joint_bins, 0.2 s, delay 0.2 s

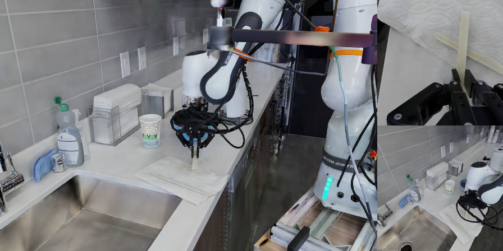R joints -4 9 23 -147 -8 156 79, 424 157 51, 0 0 -100, 80 59 0, 14. Camera -224 912 555, 62 -69 -37, -75 -67 -1

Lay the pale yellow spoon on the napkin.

128 128 128 128 127 128 126 0
